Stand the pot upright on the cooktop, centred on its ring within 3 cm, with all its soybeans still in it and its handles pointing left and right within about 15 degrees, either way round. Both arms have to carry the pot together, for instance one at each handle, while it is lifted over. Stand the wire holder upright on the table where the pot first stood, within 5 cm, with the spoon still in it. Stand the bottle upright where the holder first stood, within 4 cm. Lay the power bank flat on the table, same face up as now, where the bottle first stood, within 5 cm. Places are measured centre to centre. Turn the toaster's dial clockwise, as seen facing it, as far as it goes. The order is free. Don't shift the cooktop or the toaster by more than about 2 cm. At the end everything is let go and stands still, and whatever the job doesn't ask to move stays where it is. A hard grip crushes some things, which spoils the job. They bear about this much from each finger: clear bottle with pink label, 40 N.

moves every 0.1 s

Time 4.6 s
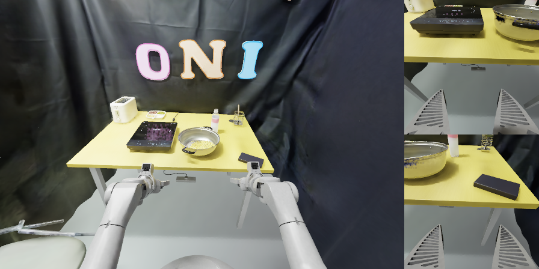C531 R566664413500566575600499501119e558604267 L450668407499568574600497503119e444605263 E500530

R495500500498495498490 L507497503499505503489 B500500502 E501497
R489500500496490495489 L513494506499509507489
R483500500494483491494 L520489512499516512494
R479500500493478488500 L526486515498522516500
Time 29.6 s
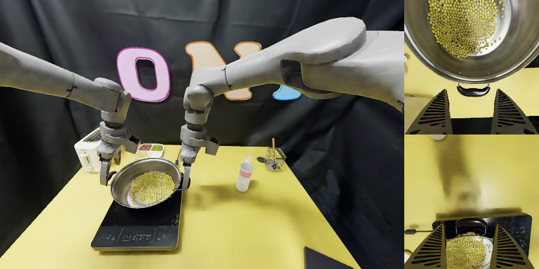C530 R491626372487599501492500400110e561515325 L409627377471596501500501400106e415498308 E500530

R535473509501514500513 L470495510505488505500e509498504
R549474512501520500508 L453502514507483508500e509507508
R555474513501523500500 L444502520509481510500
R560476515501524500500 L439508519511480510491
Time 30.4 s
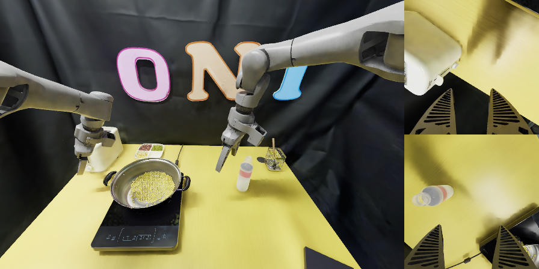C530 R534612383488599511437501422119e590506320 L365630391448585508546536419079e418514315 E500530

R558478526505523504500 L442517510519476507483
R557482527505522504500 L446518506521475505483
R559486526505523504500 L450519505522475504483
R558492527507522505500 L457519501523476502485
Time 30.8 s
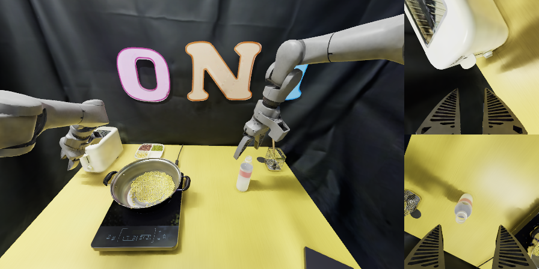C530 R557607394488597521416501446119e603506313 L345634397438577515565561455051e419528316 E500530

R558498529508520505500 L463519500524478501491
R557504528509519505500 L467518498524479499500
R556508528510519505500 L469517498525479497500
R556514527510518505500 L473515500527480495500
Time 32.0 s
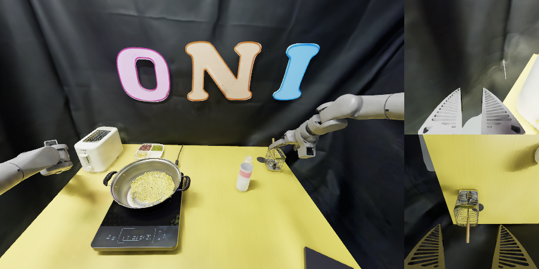C530 R611621425500579561400500501119e624526296 L325646400437561548569516570046e393554285 E500530

R511506504502503500500 L499505496509498496500
R505503502 L501501499505499498500
R502501501
L500498502
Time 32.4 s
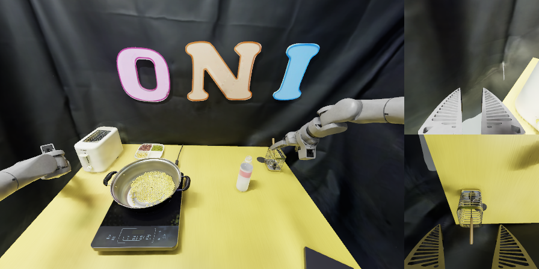C530 R614623426502578562400500503119e624528296 L325648399438559551568509573046e392556282 E500530

L499497502
L499497502
L499498501
L500498501
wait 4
R500509511500499500500
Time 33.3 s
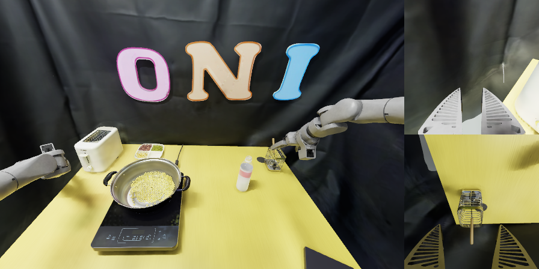C530 R615624426502578563400500504119e623528297 L325647399438559551568509573046e392556282 E500530

R501518521500498500500
R499531527
R498538529
R497536522
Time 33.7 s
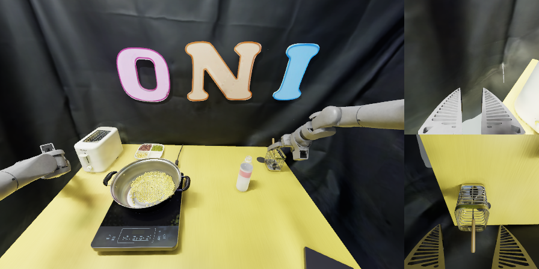C530 R616634437501578563400499503119e614535306 L325647399438559552568509573046e392556282 E500530

R496529516
R497520511499499500495
R496515507499499500495
R496512503499499500490
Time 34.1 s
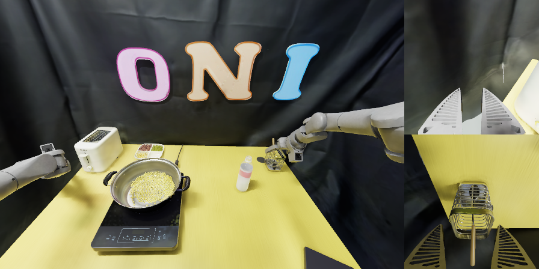C530 R615640442501577563400500502112e606543312 L325647399438559552568509573046e392556282 E500530

R496509502499499500490
R497507501499500501493
R497506500
R497505499499500500490
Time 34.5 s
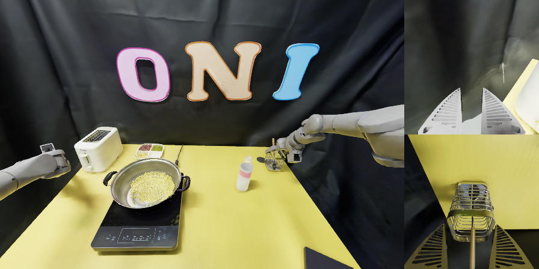C530 R615642443501578563400500502100e603546313 L325647399438559552568509573046e392556282 E500530

R497503498499499500495
R498502498499499500490
R499502498499500500490
R499503497499500500490
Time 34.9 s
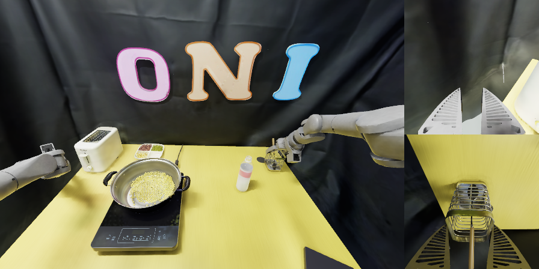C530 R615642444501578563400499502090e603546313 L325647399438559552568509573046e392556281 E500530

R499502497499500500490
R499502498499500500495
R499502498499500500495
R499497498499500500495
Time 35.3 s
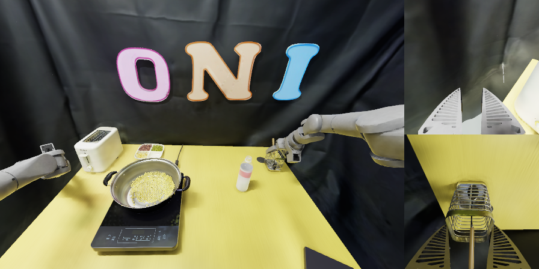C530 R615642443501578563400500502090e603546313 L325647399438559552568509573046e392556282 E500530

R500492498500500500505
R500482499
R502473503
R504473504
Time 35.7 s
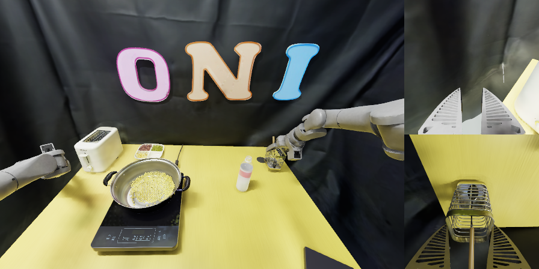C530 R613637442500578562400499502090e606541312 L325647399438559552568509573046e392556282 E500530

R504479503
R504488502
R504493502
R504497501
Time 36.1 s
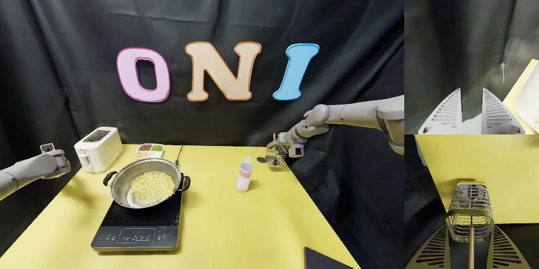C530 R614633442500578562400499502090e607539312 L325647399438559552568509573046e392556282 E500530

R503497502
R503497502
R503497502
R503497502
R502498501
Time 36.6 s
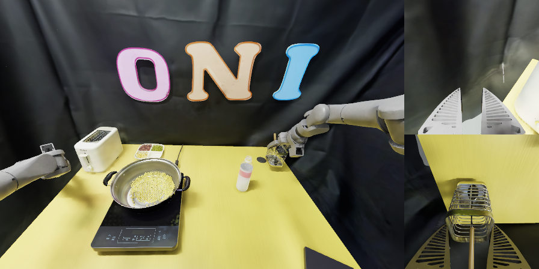C530 R614633443501578563400499502090e607539312 L325647399438559552568509573046e392556281 E500530

hold
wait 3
R498500498 L500501499503500498500
R496499495 L501502498506499496500
R492499490 L503504496510499494500
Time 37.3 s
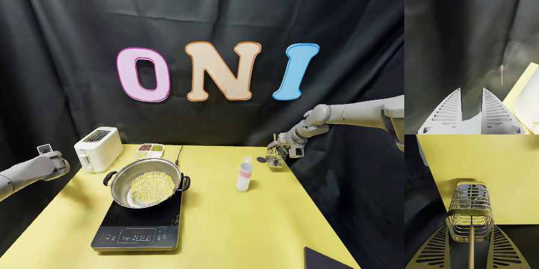C530 R613633441501578562400500502090e610537310 L325647399439558555567501574046e390557278 E500530

R490498486500501501500 L506505494513499492500
R484498476500503501500 L510507488517501489500
R479498469501504501500 L514509484519503486500
R473498461501504502500 L519511476518507486500
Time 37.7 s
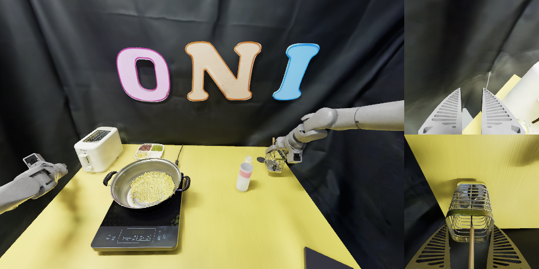C530 R608634432504579562400501505090e617533304 L329647398448552568566474570046e387559268 E500530

R473498458501504502500 L523511473516510487500
R471498454501505501500 L526511469513512489500
R470499452501505501500 L528510468511514490500
R468500449501505502500 L531509468509515492500e496501469
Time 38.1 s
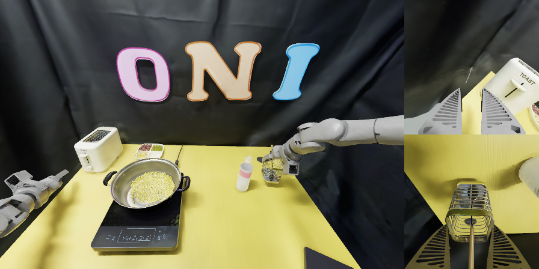C530 R597634410508578562401501512090e627532291 L342646389472539588570445546046e384558253 E500530

R470501448500506502500 L531509468508516493500e498504472
R470502447500506501500 L535515465505517494500
R470503446501506501500e508513476 L533513466504517495500
R468505445501504501500e507514478 L528506472504515496500
